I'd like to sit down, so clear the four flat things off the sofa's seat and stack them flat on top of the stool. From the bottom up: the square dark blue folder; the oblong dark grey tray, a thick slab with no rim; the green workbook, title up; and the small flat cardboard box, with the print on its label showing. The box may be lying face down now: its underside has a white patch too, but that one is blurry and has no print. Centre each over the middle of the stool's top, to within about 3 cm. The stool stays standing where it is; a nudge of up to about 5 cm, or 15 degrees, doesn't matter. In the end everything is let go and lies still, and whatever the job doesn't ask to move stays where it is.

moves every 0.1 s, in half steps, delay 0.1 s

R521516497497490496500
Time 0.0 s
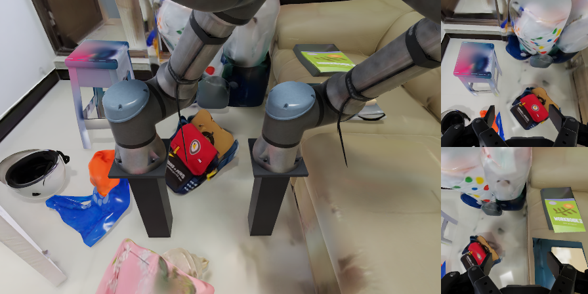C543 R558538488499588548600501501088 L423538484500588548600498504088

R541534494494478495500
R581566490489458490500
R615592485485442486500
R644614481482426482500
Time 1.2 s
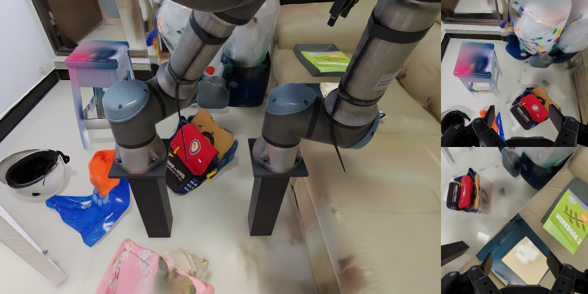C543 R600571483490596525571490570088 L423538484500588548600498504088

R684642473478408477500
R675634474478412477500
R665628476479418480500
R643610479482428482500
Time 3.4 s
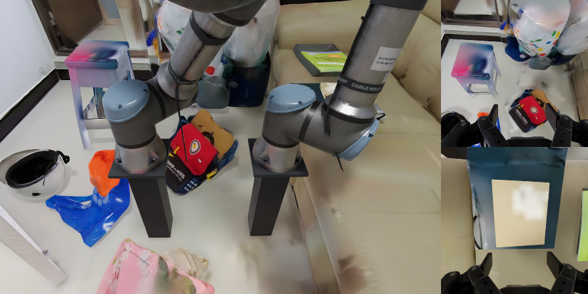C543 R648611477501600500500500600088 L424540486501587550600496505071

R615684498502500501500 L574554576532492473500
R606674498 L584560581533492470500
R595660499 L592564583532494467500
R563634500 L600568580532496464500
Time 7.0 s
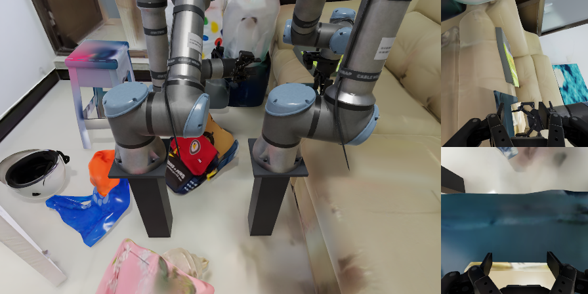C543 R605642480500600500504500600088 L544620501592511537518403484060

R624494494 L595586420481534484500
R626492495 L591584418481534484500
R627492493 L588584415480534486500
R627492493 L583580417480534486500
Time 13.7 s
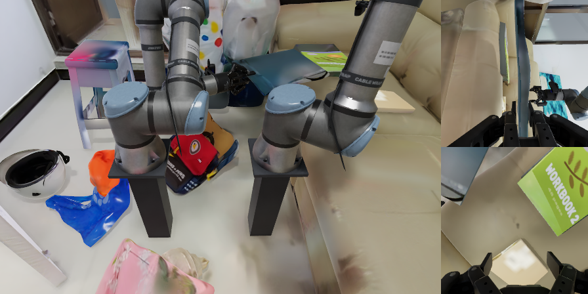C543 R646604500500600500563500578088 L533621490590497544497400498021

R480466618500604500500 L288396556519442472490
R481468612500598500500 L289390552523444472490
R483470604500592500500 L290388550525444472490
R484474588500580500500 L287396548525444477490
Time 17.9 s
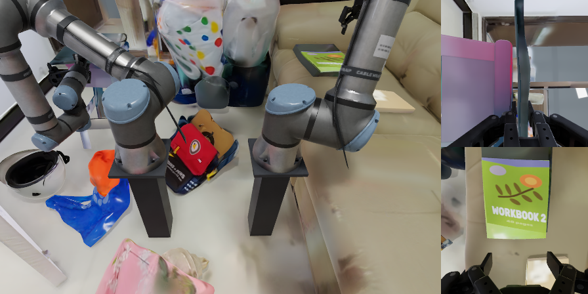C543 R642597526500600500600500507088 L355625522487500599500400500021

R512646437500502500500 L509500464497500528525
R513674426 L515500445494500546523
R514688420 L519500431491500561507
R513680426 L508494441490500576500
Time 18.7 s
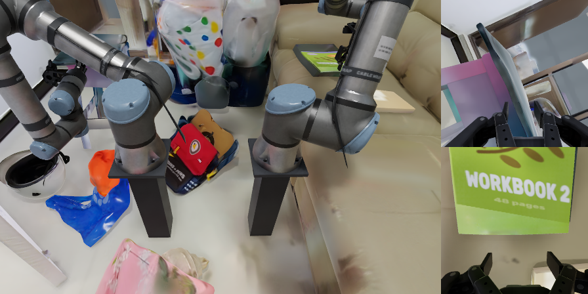C543 R645632512500600500600500506088 L356624512488500599543410505046

R499556515 L478480507491498565500
R497534537 L487486529494500546500
R495520554 L493490553496500529500
R496510570 L500494561498500517500
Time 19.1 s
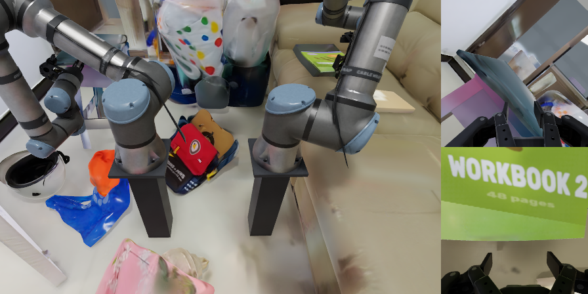C543 R645640513500600500600500506088 L353622513487500599566426509046

R496506579 L503496564498500508500
R495504585 L504496549
R496502588 L503496533
R495502580 L502496519
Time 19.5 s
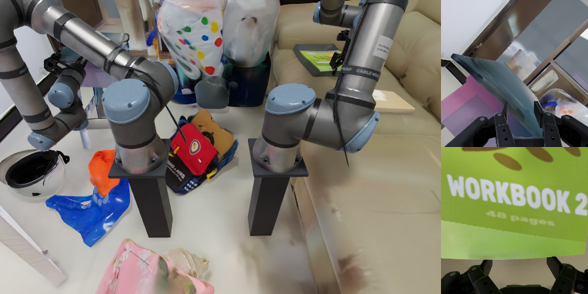C543 R644640522500600500600500506088 L353621520487500599570429509046

R494502573 L500498509
R497482546 L500498504
R499462524500496500500
R505428521500482500500
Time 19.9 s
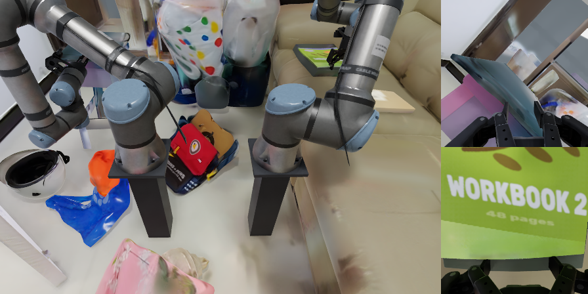C543 R644640530500600500600500506088 L353621521487500599570429509046

R511402526500470500500
R519362541500452500500
R524336555500438500500
R526330558500434500500
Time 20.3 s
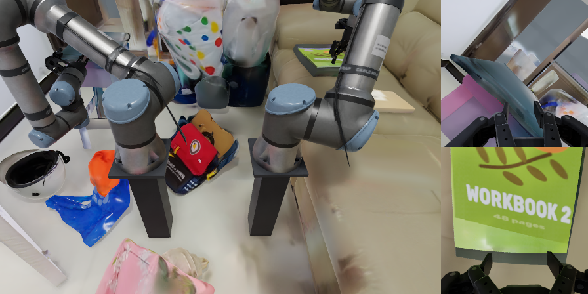C543 R645629533500600500599500517088 L353621521487500599570429509046

R525332557500432500500
R520360548500444500500
R517386538500454500500
R510424525500470500500
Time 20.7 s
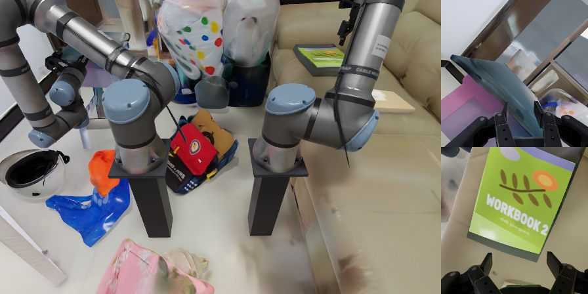C543 R648610540500600500591500542088 L353621521487500599570429509046

R506456514500482500500
R503478508500490500500
R503490504
R501496503
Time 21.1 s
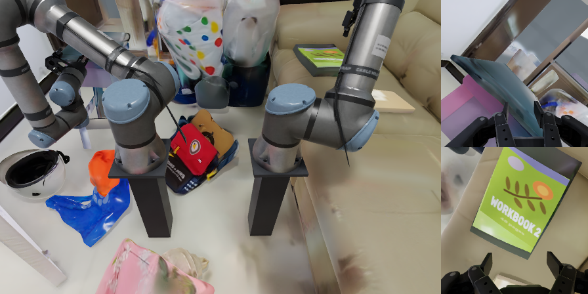C543 R649603542500600500586500551088 L353621521487500599570429509046

hold
hold
hold
hold
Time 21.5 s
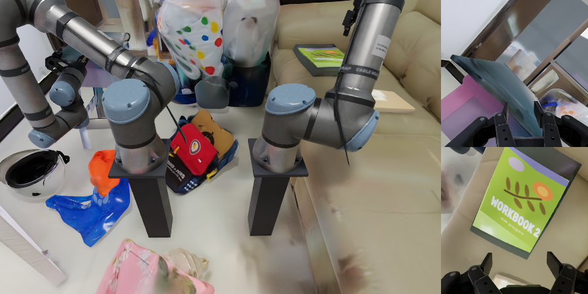C543 R649602543500600500586500552088 L353621521487500599570429509046

R512512513498488499500 L504498475500500500528
R524520528497474496500 L506496449500500500528
R550542557496446491500 L512496428500500500528
R573558582495422488500 L517498414502500501528
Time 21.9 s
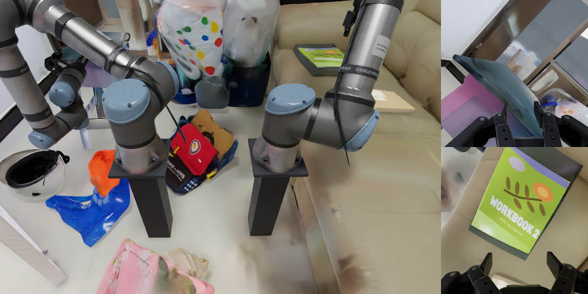C543 R650603544500600500583500556088 L354621519487500599570429509051

R596578607492398485500 L536498433502502501518
R613592627491380482500 L554500456502504501500
R615596631489374481500 L595500490500508500500
R616596629489376481500 L628498518500512500500
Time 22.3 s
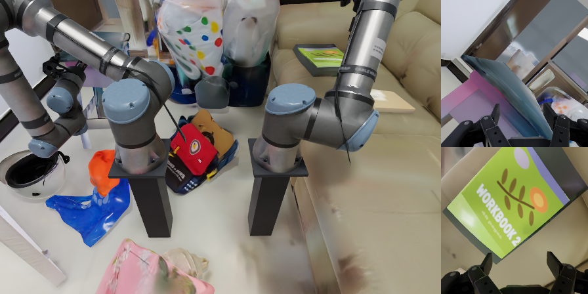C543 R660612556507600499556498583088 L358620511488500599570429509074

R603600615490388484500 L664486539500518500500
R592604601492402485500 L691474552500522500500
R567620572494430490500 L709480557499528497500
R545634548496452494500 L721488559501532494500
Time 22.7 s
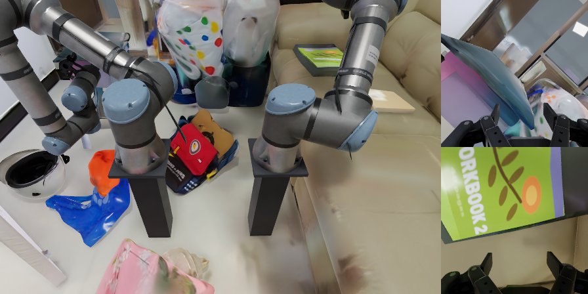C543 R673624571514599500511499599088 L375620514494500600570429504074

R527632527498474495500 L725512556499534488500
R515624514499486497500 L726534554499538484500
R497600505500494500500 L728544551497540476500
R482582500 L731546548495542470500
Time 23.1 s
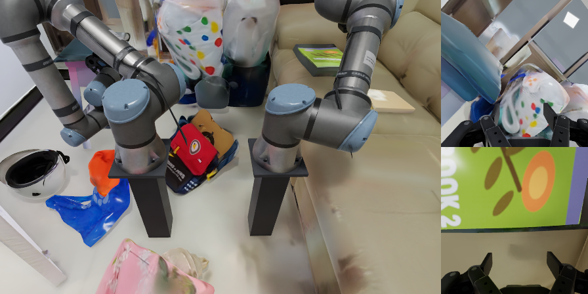C543 R677639575516599501496500600088 L402620522508500600567426494074

R462556496500498504500 L733542545491544464500
R444536496499500506500 L736538544490546459500
R427520499499496511500 L737538542485546454500
R417504505498494513500 L737536542483548453500
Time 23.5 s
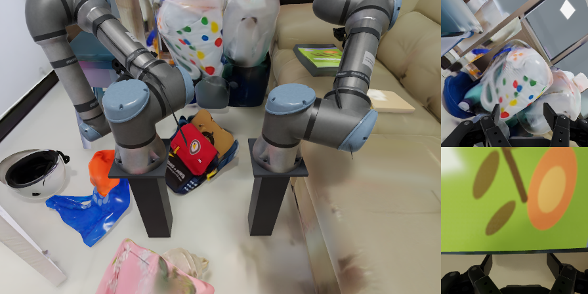C543 R674648575515599500495500600088 L430625528526500597554417485074

R410498510499488515500 L736538539480548452500
R406498513499482515500 L736538539478548451500
R401498514498478517500 L737540538474550453500
R401498514498476517500 L737540538472550454500
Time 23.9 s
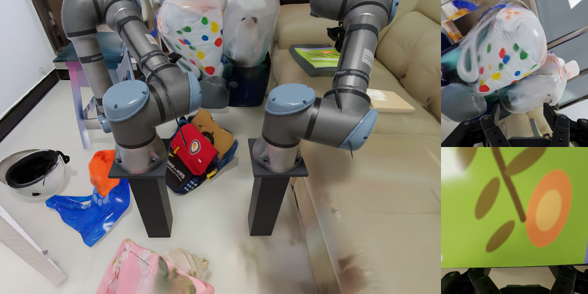C543 R664648576509600500490501600088 L458629533545500589533407483074

R400498512498476517500 L738538536472550459500
R399496509497474514500 L738538536472550463500
R400496507499474511500 L739536537473548468500
R399496505498474508500 L739536537473548473500
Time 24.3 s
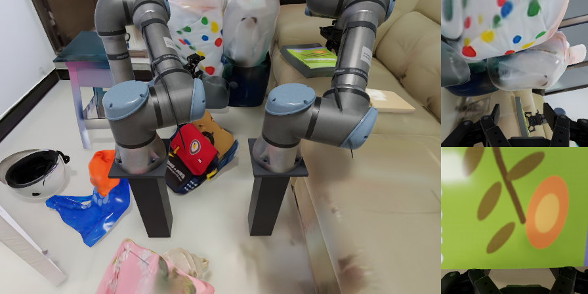C543 R652648577503600500480501598088 L486634537563500578513401489074

R401496497500480504500 L739532537479548480500
R403496489501488503500 L739530537483548485500
R413496485502492501500 L738526536488548489500
R426496482 L739524534492548494500
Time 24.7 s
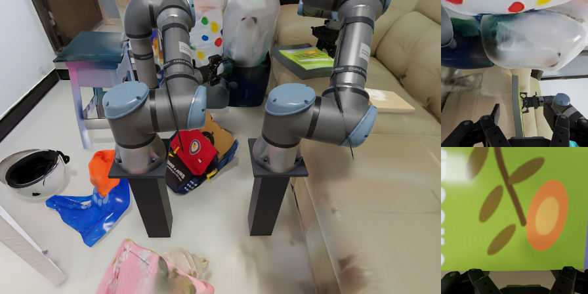C543 R640649577500600499472501596088 L515638542577500564503400497074

R448496487 L739520534495548497500
R466496492 L740516535496548498500
R486470497 L737510533498546499500
R499446502 L732506533498544499500
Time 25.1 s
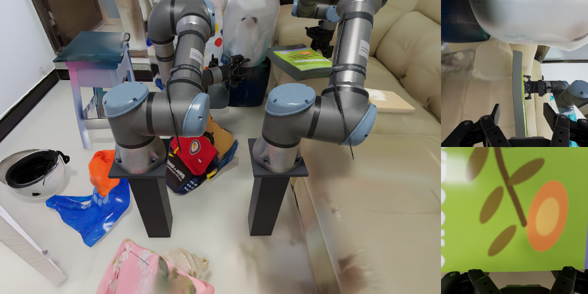C543 R633648575500600500470500595088 L543641547588500547500400500074

R494398499 L712504534500536500500
R484354496 L694502534500528500500
R474324494 L667500533500518500500
R464308491 L646500534500510500500
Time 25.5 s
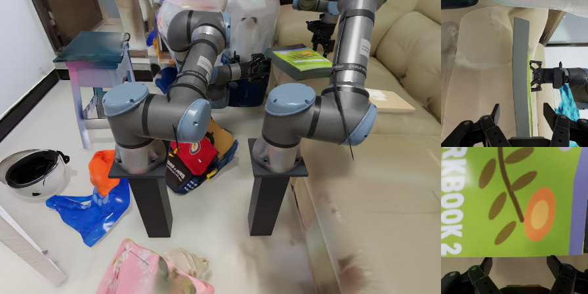C543 R632639575500600500470500595088 L569641551594500533500400500074

R467328490 L615500529
R471356492 L591502524
R480400494 L562502516
R487436495 L537502510
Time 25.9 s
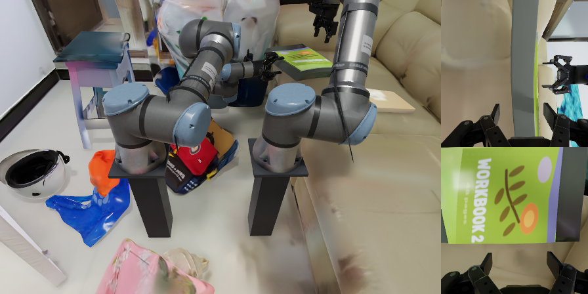C543 R629621574500600500470500595088 L583641555595500530500400500074

R492462498 L520502506
R496478498 L510502503
R497486501 L504502500
R497490501
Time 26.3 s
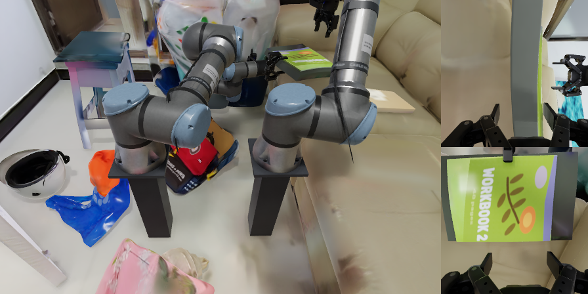C543 R628614574500600500470500595088 L587641556595500530500400500074

R499494502
L496500498
L496500498
L496500498
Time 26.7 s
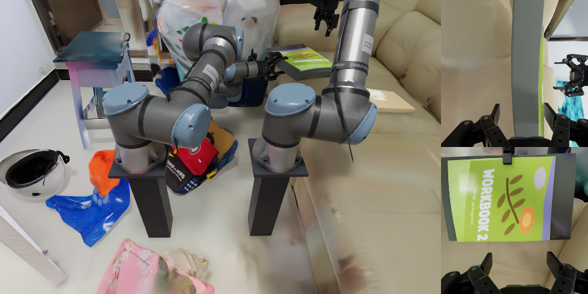C543 R627613574500600500470500595088 L588642556595500530500400500074

L496498500
L497496501
L499496502
L499494502
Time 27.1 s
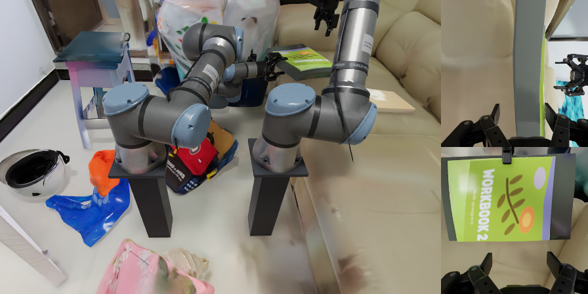C543 R627612574500600500470500595088 L587642556595500530500400500074

L501496503
hold
hold
hold
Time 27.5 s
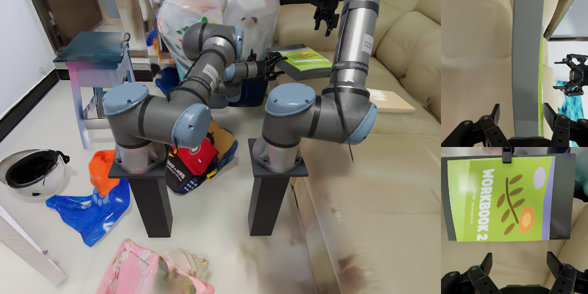C543 R627612574500600500470500595088 L587641556595500530500400500074

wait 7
R513520491 L501502498
R526540484 L499500497
R549578471 L499498497
R566608459
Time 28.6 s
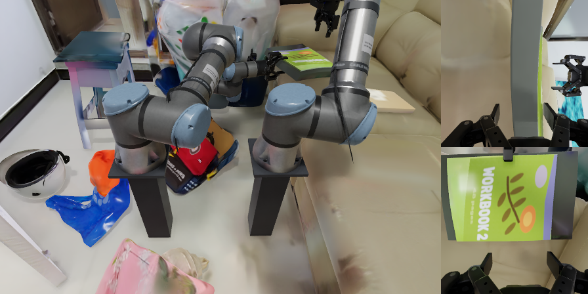C543 R629615573500600500470500595088 L587641556595500530500400500074

R569620457 L500494500
R569624457 L500492500
R553614466 L499490502
R537604476 L501490503
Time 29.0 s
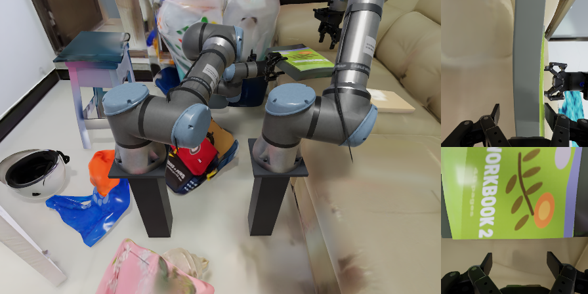C543 R637628568500600500470500595088 L587642556595500530500400500074

R517580484 L501490503
R501562489 L501492503
R485540490 L499494502
R474524489
